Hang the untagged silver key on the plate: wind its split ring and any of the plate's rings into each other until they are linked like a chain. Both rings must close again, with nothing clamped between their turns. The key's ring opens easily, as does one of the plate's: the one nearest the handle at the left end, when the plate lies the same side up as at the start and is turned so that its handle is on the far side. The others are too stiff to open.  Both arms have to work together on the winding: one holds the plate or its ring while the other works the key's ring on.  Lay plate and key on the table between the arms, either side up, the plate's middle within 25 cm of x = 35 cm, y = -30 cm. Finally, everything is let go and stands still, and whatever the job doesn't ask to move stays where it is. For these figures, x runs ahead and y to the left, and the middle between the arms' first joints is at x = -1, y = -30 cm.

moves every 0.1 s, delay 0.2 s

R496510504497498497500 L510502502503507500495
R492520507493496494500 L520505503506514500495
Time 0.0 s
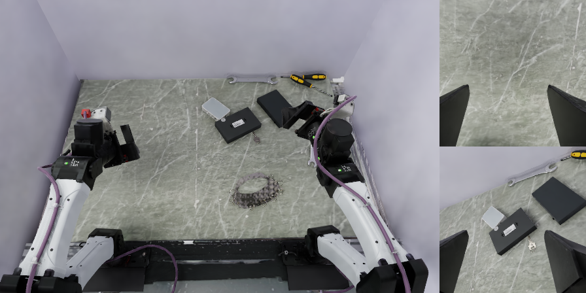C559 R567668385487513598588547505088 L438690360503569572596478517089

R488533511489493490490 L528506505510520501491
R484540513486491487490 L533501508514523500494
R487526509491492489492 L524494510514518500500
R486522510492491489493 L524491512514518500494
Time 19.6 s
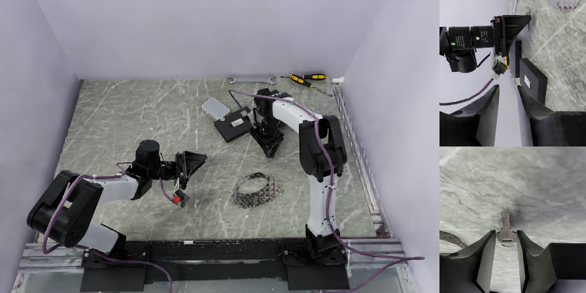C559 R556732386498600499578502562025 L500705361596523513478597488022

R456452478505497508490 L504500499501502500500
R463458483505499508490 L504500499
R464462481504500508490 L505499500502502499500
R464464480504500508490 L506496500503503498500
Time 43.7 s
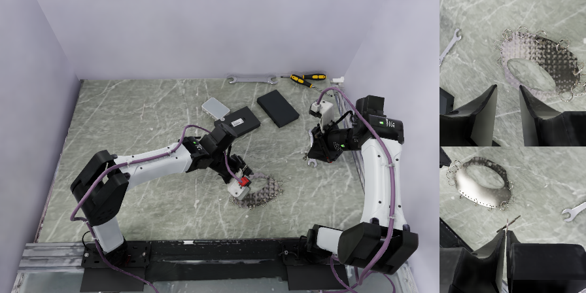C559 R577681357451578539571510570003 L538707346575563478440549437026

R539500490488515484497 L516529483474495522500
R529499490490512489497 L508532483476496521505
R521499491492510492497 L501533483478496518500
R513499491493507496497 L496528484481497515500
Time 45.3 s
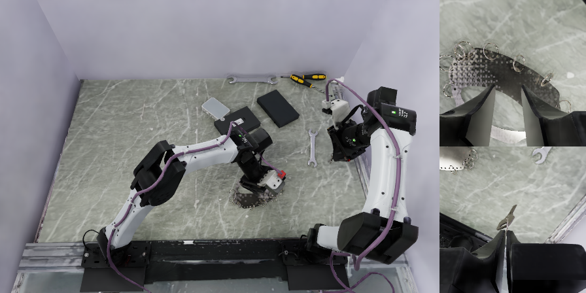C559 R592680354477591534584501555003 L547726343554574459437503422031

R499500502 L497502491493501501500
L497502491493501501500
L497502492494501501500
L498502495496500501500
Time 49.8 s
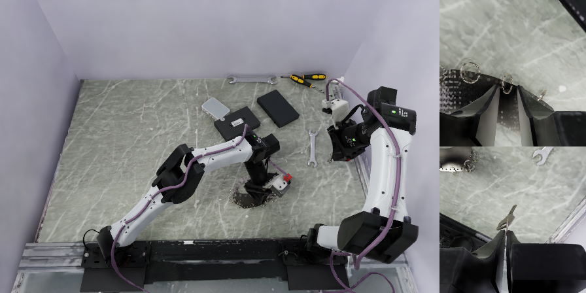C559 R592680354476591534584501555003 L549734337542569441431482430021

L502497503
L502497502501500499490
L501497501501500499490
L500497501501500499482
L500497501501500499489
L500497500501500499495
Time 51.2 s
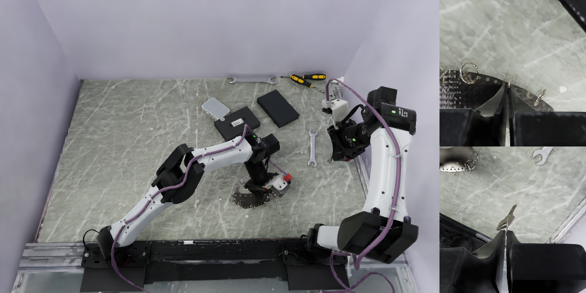C559 R592680354476591534584501555003 L549734337543569441431483430002

L499498501
L500498501
L500498501
L500498501
L500498501
L500498501
L500498501
L500498501
L499492502500496499499
L499486503500493497499
L499479504500489495499
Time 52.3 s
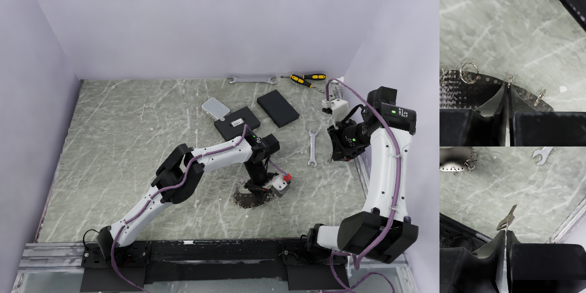C559 R592680354476591534584501555003 L549734337543569442431483430002

L502473508501486492499
L503469513501481489499
L504468515501478487499
L504468517500476486499
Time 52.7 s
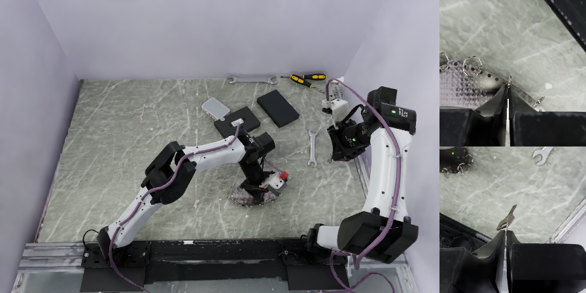C559 R592680354476591534584501555003 L546727337550568447438486423002

L506467520501474484499
L507468522501473483499
L505470523501472483499
L506470525502472483499
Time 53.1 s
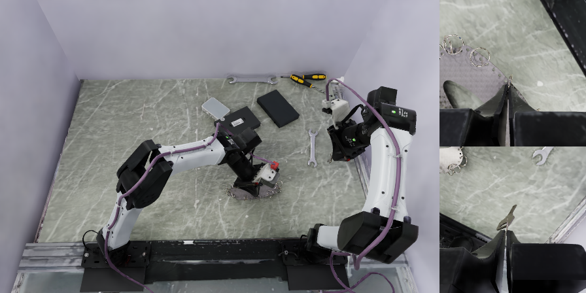C559 R592680354476591534584501555003 L542719338567562460455492411002

L506469526502472483499
L505469527502472482499
L504468527502472482499
L502469527503471482499
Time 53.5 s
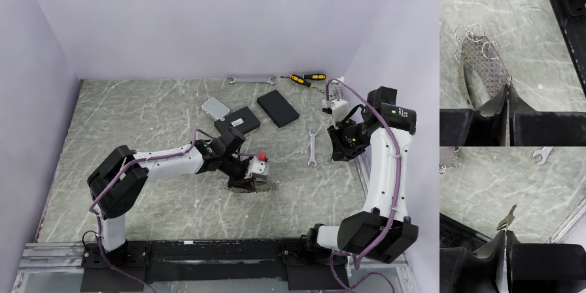C559 R592680354476591534584501555003 L539712341581554479478496403002

L502468527503471481499
R487501502499499499497 L501470525503471481499
R474503505498498498497 L500471523503471481499
R462505508496497496497 L500473520503472481499
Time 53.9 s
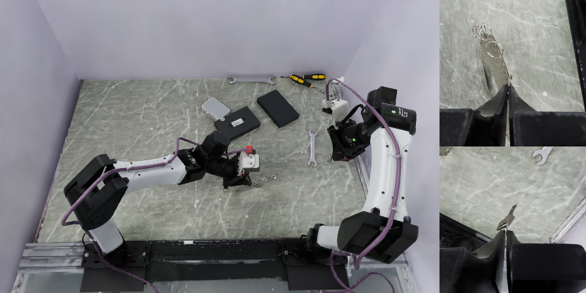C559 R592680354476591534584501555003 L535706345589545502502499400002

R458506509495498496497 L501474517504474482499
R466507509495501496497 L504475514504478483499
R468507511495503495497 L504475514505479483499
R467506512496503495497 L502477514505480483499
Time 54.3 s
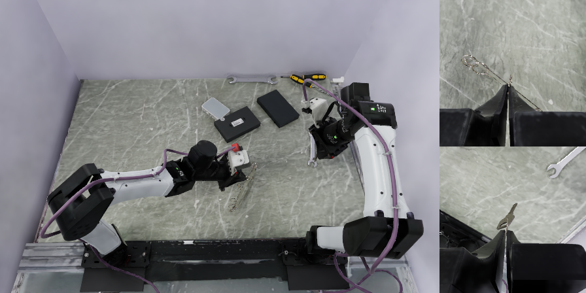C559 R578682356475593527577502563003 L532704347590537523525499403002

R461505513496502495497 L500478512504480483499
R472504510497503496497 L502478512504483485499
R472504510497504496497 L502476512504483485499
R470504510497503495497 L501475511504483484499
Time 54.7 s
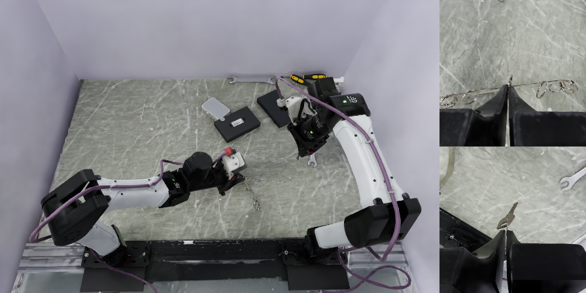C559 R565683359478595521575502566003 L530703347588530536539498408002

R463504512497501494497 L498477510504482484499
R470505508497501495497 L500479510504485485499
R472506506496502495497 L501478510504485485499
R472505506496502495497 L500477510504485485499
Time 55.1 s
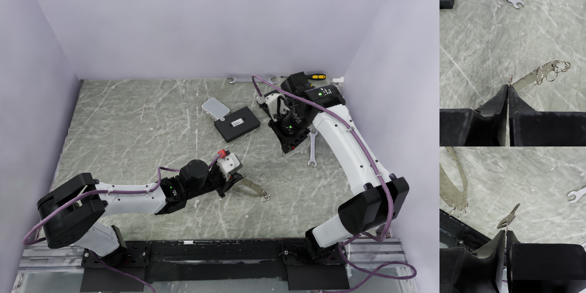C559 R554685362480596518573502569003 L528702347584525548550497413002

R464504508496500495497 L498479509504484485499
R458507503495499494497 L497479509504484485499
R461508498494500493497 L498478509503485485499
R471506495495501494497 L499478509503487486499
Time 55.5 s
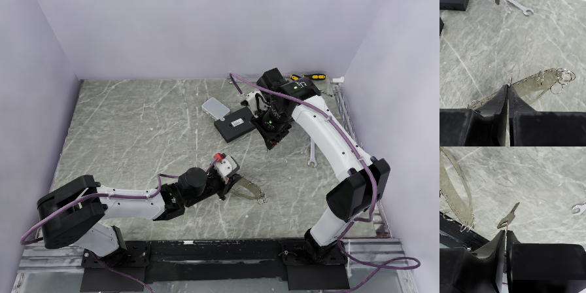C559 R542686365482597515571502571003 L527701347580520556558496419002

R478505491496502494497 L500479508503489487499
R485504489496503495497 L500481508503491488499
R487503488497503495497 L501482506503493489499
R490503490497502495497 L502483506502494490499
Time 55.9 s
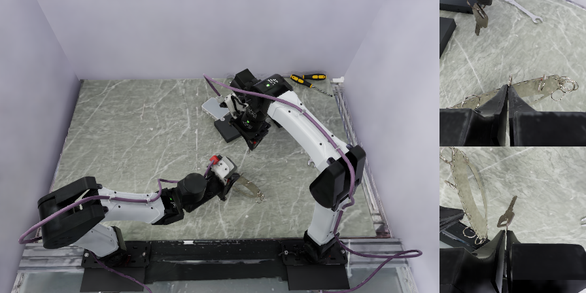C559 R532688365484598511570503572003 L526700348576516563564495424002

R493504490498502496497 L503484505502495490499
R497504491498502496497 L504484504502496491499
R498503490499502496497 L504485504502496491499
R498503490499502496497 L504487504502497492499
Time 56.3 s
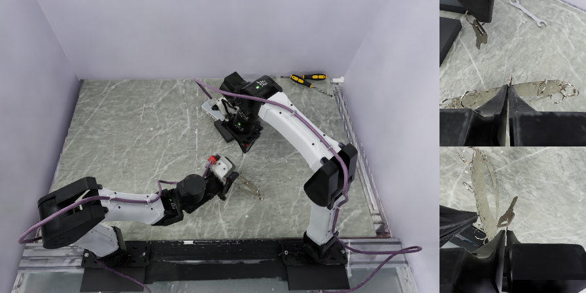C559 R527688362485598510569503572003 L525699349574514566567494426002

R499504491499502496497 L504489503502498494499
R500504492499502496497 L504494502501499496499
R500504492499502496497 L503498501
R501504493499502496497 L502500501
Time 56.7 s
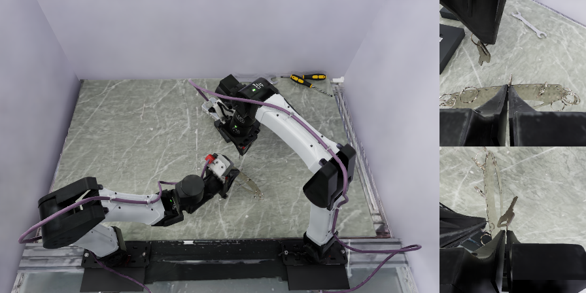C559 R525688361485598510570503572003 L525695349573508568568491427002

R503504494499502496497
R504504496499502496497
R505504497499502496497
R505504497499502496497
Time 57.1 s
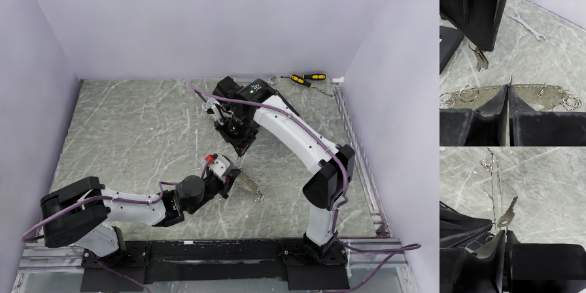C559 R524688360485598510570503572003 L526696349573508568568490427002

R505504497499501496497
R505504497499501496497
R504504497499501497497
R503504497
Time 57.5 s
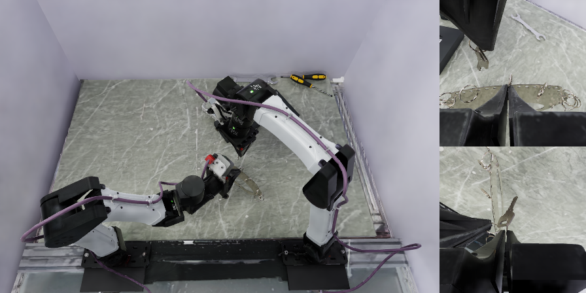C559 R525688360486599511571502571003 L526696349573508568568490427002

R503504498
R502503498
R501501499
hold
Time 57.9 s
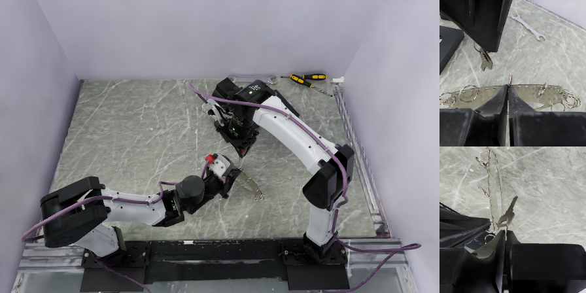C559 R525689359489599510571501570003 L526696349573508568568490427002

hold
hold
hold
hold
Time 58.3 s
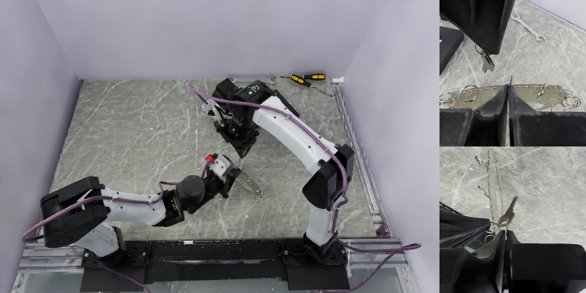C559 R525689359489599510571501570003 L526695349573508568568490427002

hold
hold
hold
hold
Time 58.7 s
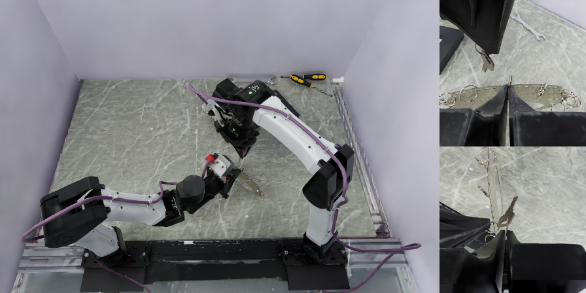C559 R525689359489599510571501570003 L526696350573508568568491427002

R500503496
R500505493
R499507490
R497502492502500502497
R496497495504500504497
R496493496505500505497
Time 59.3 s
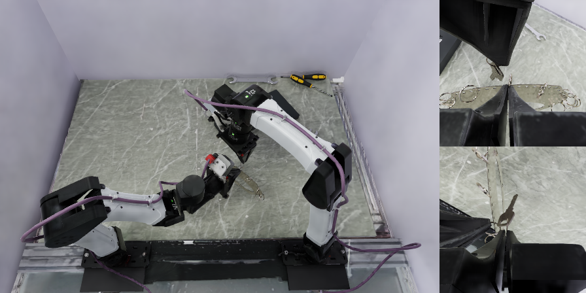C559 R526694356493600505571502571003 L526696350573508568568491428002

R496493496506500505497
R496493496505500505497
R496494496505501505497
R496494496504501505497
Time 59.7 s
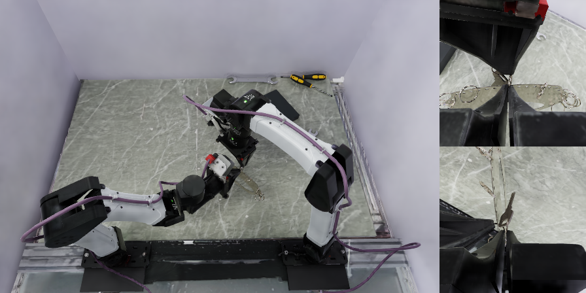C559 R527695354493600506570500571003 L526696349573509568568491427002

R495493496503501505497 L501498500
R494492497503500505497 L501497500
R494492498502500505497 L501497500
R495492498502500505497 L501497500
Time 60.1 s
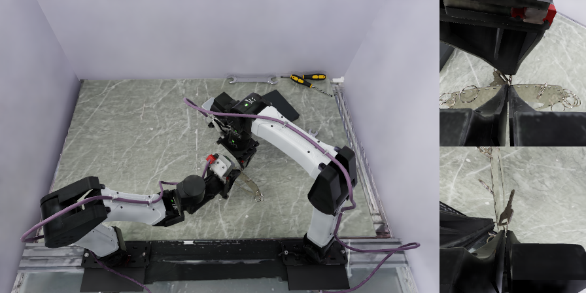C559 R527695354493599508571499571003 L526696349574509567568491427002

R495492498502500505497 L501497500
R495492498502500505497 L501497500
R495493498502500505497 L501497500
R495494499501500504497
R495498499
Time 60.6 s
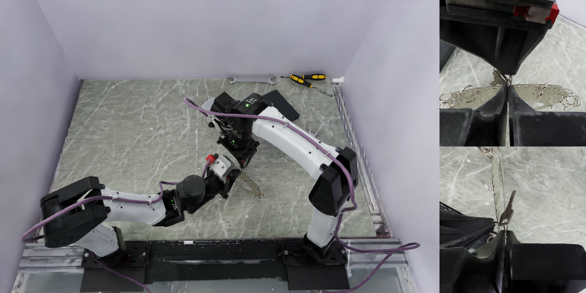C559 R527694353492599509571499571003 L526696349574508567568491427002

R498500500
hold
hold
hold
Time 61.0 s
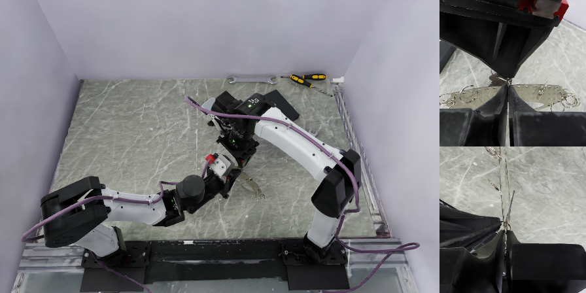C559 R525693353488599510571501571003 L526696349574508567568490427002

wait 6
L499501500
R501501502501500499497 L499501501
R501501502 L498501502500499500499
R501501501 L497502503500498501499
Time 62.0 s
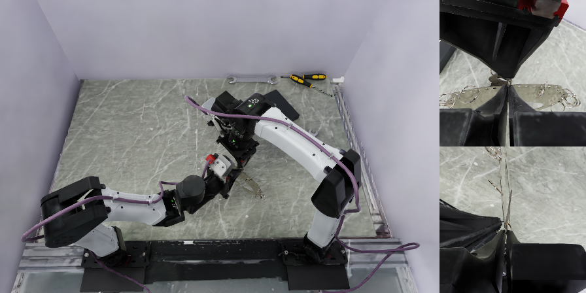C559 R525693353488599510571502571003 L526696349573508567568490427002

L496502504500497501499
L495502505500496501499
L493501507500495501499
L492501508500494501499
L492501508500494501499
R502501500 L493501507500495501499
R503501499 L494501506500495500499
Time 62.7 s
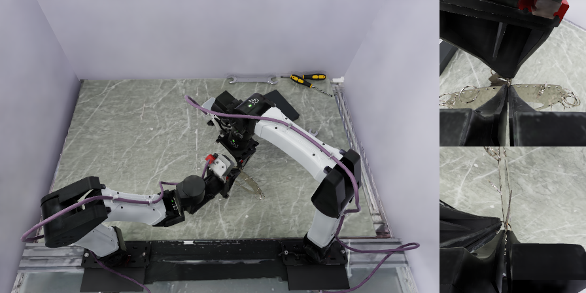C559 R525693353488599510571501571003 L526696350572508569569491428002

R503501498 L494501506500496500499
R503501498 L494501506500496500499
R502501499 L494501506500496501499
R502501499 L495501505500496500499
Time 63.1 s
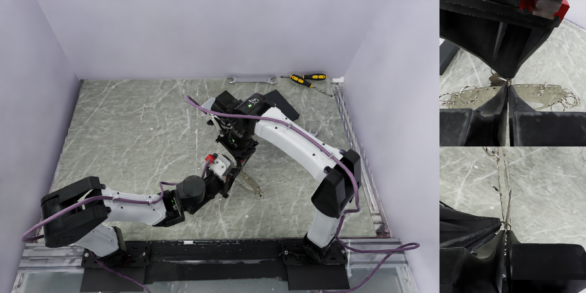C559 R525693354487599511571501571003 L526696350572508569570491429002

R502501499 L495501505500497501499
R502501498 L496501504
R503501497 L496501503
R503501497 L497501503
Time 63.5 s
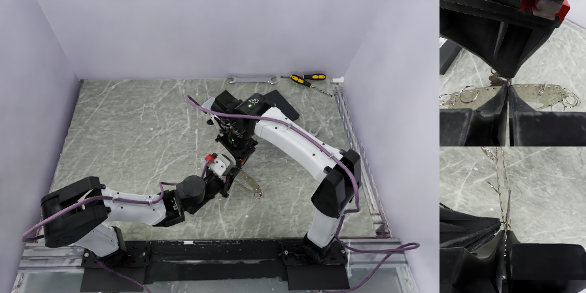C559 R524693354487598512571501571003 L525696350571508570571491430002

R503501497 L497501503
R503501497 L497501503
R503501497 L497501503
R503501497 L497501503
R503501497 L497501503
R503501497 L497501502
R503501497 L497501502
R503501497 L497501502
R503501497 L498501502
R503500497 L498501502
R501500497 L500498501
R501500497 L500498500
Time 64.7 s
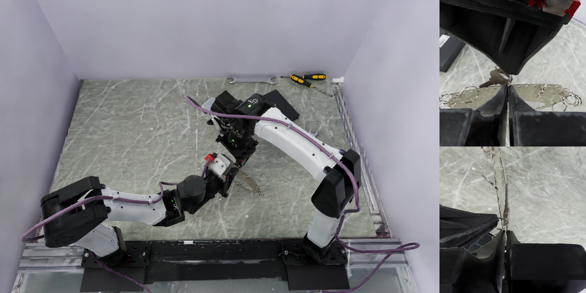C559 R525693354488599512571500571003 L524697351570509571572491431002

R501499497 L500498500
R501499497 L500498500
R501500497 L500498500
R501500497 L500498500
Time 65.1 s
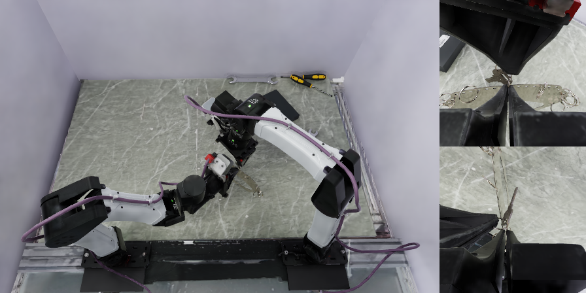C559 R525693354488599512571500571003 L524696351570509571572491431002

R501500498 L500498500
R501500498 L500498500
R501499498 L500498500
R501500498 L500498500
R501500498 L500498500
R501500498
R501500498
R501500498 L500497500501499498499
R502500499499500499497 L500496501
R502499499 L499495501501499497499
R503500500500501498497 L499493502501498497499
R503500500 L499492502502498496499
R503499501 L499491503502498496499
R503499501 L499492503502498496499
R503499500 L499492503502498496499
R502500500 L499492503502498496499
L498493502501498497499
L498493502501498497499
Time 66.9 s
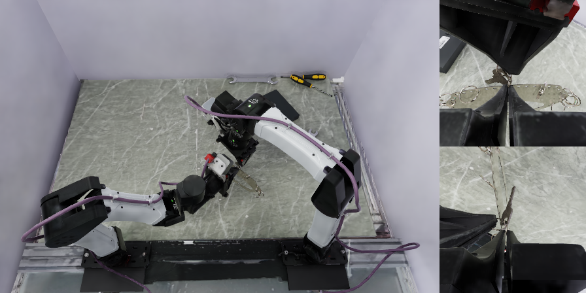C559 R526693355489599513571499570003 L525696351570508571572491431002

L498494502501498497499
L498495502501498497499
L498495502501498498499
R495501504
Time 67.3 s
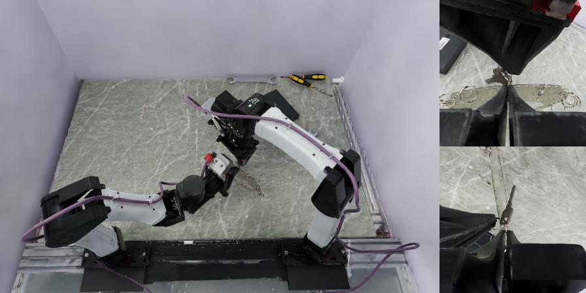C559 R527693353492599511571498570003 L524694352568505573573490432002

R494501506503500502497 L501502498
R494500506503500502497 L501502498
R494501506503500502497 L501502498
R494501506503500502497 L501502498
